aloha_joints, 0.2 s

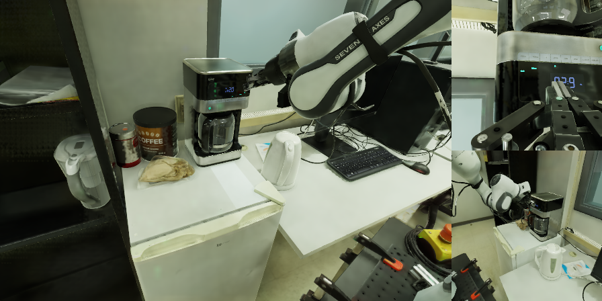R joints -6 4 9 -142 2 201 1, 659 27 457, 82 4 -57, -3 100 3, 0. Camera 162 498 659, 65 -53 -55, -59 -80 7
[-0.109, 0.062, 0.153, -2.472, 0.030, 3.514, 0.015, 0.00]

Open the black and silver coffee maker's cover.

[-0.090, 0.076, 0.153, -2.477, 0.061, 3.580, -0.034, 0.00]
